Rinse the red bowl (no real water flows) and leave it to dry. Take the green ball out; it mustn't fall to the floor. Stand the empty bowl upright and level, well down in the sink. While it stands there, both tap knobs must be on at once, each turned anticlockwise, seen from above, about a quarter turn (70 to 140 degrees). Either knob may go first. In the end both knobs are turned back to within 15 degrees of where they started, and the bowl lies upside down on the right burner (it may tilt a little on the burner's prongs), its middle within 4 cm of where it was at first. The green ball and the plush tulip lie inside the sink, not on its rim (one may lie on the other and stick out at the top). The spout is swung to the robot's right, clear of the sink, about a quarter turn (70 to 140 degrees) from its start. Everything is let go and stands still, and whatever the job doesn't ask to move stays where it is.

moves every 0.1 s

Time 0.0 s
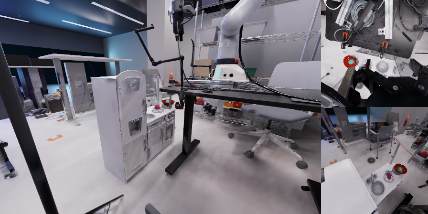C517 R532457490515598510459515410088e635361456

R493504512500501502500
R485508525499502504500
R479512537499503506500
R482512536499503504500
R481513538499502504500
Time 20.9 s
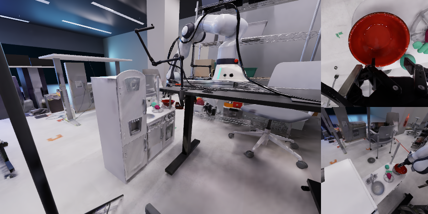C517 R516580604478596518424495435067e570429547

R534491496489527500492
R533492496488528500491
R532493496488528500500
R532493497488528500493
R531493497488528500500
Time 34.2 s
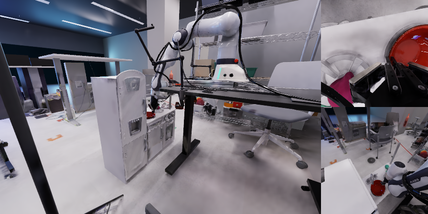C517 R481606544490599490429486431007e544448523

R502502500
R502502500
R502500500500501500515
R502498500500501500515
R501475504500501500514
R501452509500500500505
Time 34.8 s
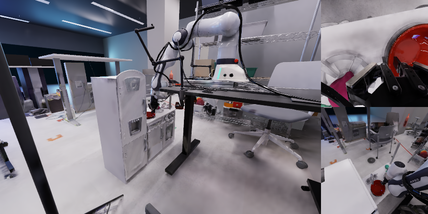C517 R480604545490599490429486432022e544447523

R487441522
R477437532
R474447533
R474459532498501499500
R475472530
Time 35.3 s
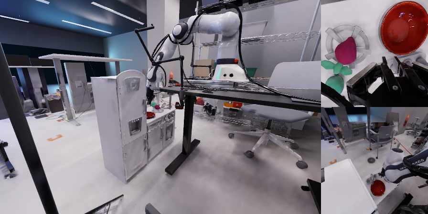C517 R469586556490599491428486431022e544437524

R483485522
R484492520497509501500
R483497518495516502500
R488502514495514501500
R492506511495516502500
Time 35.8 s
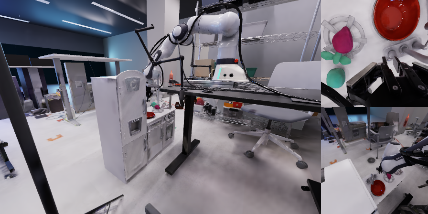C517 R462581562488599489420484442022e544439524

R495508508494520503500
R498510506494524503500
R498509505493525504500
R497508505494526504500
R496508505494527505500
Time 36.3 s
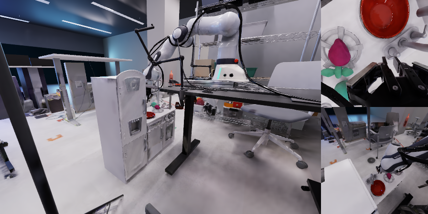C517 R461584562484598485407480469022e544442525

R495507504494527506500
R495507504494528506500
R495507504494528506500
R496507504494528506500
R497507504494527505500
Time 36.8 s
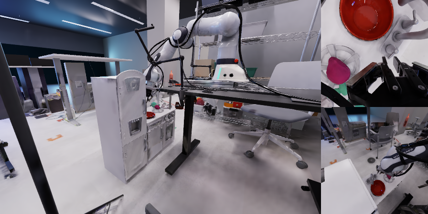C517 R459586563475596485403475503022e545444525

R498506503494527505500
R498506504494528505500
R498505503494528505500
R499506503494528505500
R500506503494528505500
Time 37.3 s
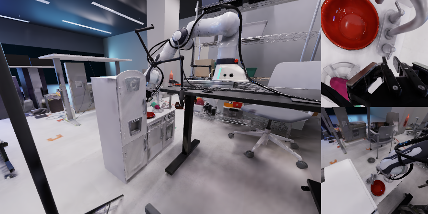C517 R458588562467594488411473537022e545447524

R500506503494528505500
R501505504494528505500
R502503504496520504500
R503501504498512503500
R504500505499507502500
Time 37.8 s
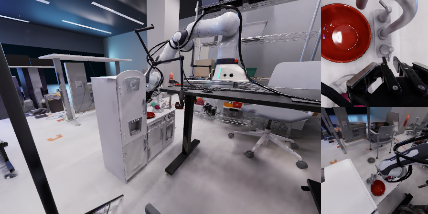C517 R457590562462592492424474560022e545449524

R504499505500504502500
R504499504
R504500501
R503500499
R502500497
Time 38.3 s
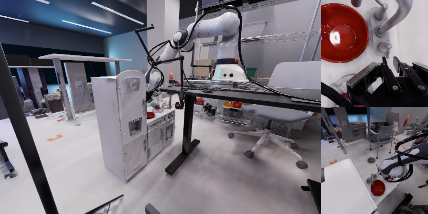C517 R457590564460591493427473563022e546449525

R501499497
R500499499
R501498500
R501498501
R501498501
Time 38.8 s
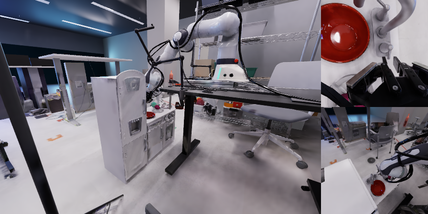C517 R457591563460591493426472562022e546449525

R501498501
R501498501
hold
hold
hold
hold
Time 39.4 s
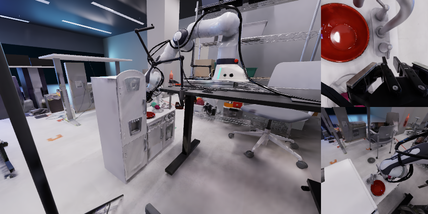C517 R458590563460591493426472562022e546449525

hold
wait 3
R497507500
R494513499
R491520499
R488526498
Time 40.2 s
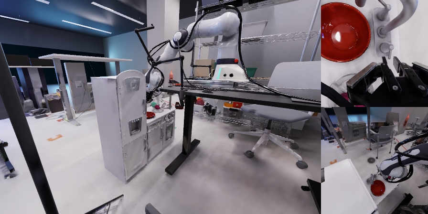C517 R458591563460591493426473561022e546450525

R488523500
R488519501
R485513504501498501500
R482509508503495502500
R482508508506489503500
